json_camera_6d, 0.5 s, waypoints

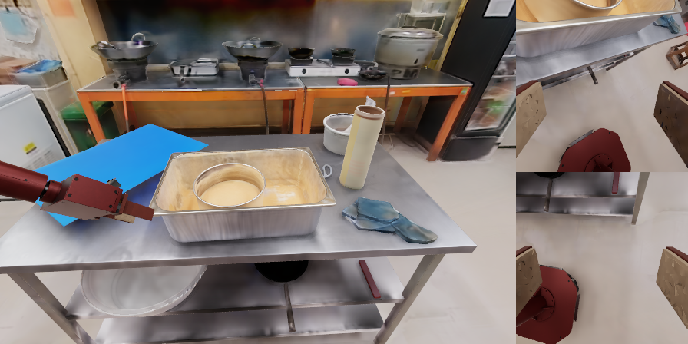R 575 253 379, -22 49 85, 97 6 22, 67. L -248 89 505, 62 38 69, 78 -20 -59, 66. Base. Camera 615, -1 -82 -57
{"right": {"position": [0.575, 0.253, 0.379], "rotation": [-0.055, -0.872, 0.487, 0.973, 0.062, 0.221], "gripper": 0.067}, "left": {"position": [-0.248, 0.089, 0.505], "rotation": [0.091, -0.904, 0.418, 0.780, -0.197, -0.594], "gripper": 0.066}, "base": [0.000, 0.000, 0.000]}

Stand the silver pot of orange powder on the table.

{"right": {"position": [0.477, 0.158, 0.382], "rotation": [-0.139, -0.707, 0.694, 0.981, -0.002, 0.195], "gripper": 0.065}, "left": {"position": [-0.142, 0.119, 0.462], "rotation": [0.068, -0.946, 0.318, 0.946, -0.041, -0.322], "gripper": 0.060}, "base": [0.000, 0.000, 0.002]}
